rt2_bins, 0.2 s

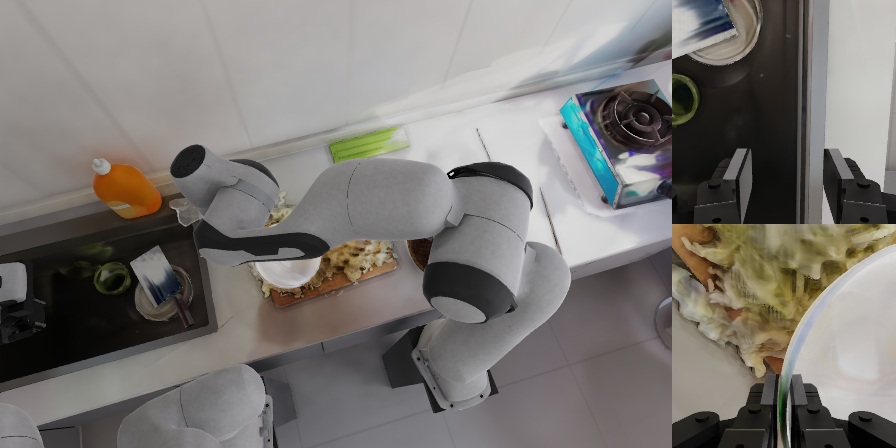R 331 116 435, -13 -16 -98, -54 -82 20, 6. L 270 560 520, 0 0 -100, -100 0 0, 36. Camera -44 32 1372, 36 -11 -93, -28 -96 0

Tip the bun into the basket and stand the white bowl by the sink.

0 130 151 121 121 133 119 255 128 128 128 128 128 128 146
